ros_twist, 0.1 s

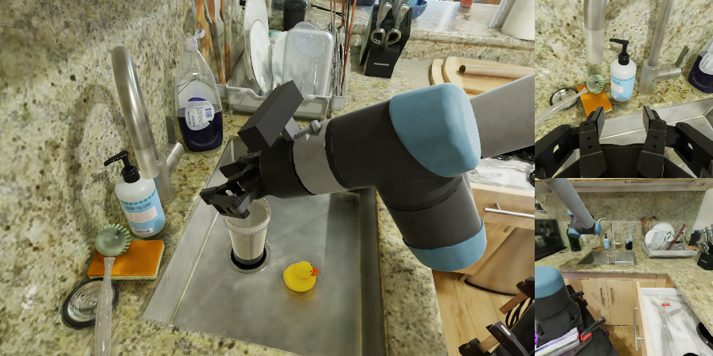R 378 577 363, 63 51 -58, 66 -75 6, 45. Camera 57 656 673, 67 -31 -68, -41 -91 2

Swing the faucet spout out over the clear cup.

twist: {linear: {x: 0.013, y: 0.120, z: 0.105}, angular: {x: 0.39, y: -0.34, z: -0.19}}
gripper: {position: 0.046}
